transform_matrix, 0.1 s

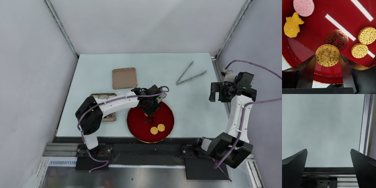R 254 -399 201, 56 0 -83, 1 -100 0, 85. L 219 -14 92, 22 -28 -93, -75 -66 2, 47. Camera -169 6 959, 51 3 -86, 2 -100 -2
right matrix: 0.826 0.007 0.564 0.254 0.005 -1.000 0.005 -0.399 0.564 -0.001 -0.826 0.201; gripper: 0.085
left matrix: 0.617 -0.754 0.225 0.219 -0.699 -0.656 -0.285 -0.014 0.362 0.019 -0.932 0.092; gripper: 0.047

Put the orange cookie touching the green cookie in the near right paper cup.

right matrix: 0.826 0.007 0.563 0.254 0.004 -1.000 0.006 -0.399 0.563 -0.003 -0.826 0.201
left matrix: 0.556 -0.819 0.141 0.213 -0.764 -0.570 -0.303 0.027 0.328 0.060 -0.943 0.100; gripper: 0.036
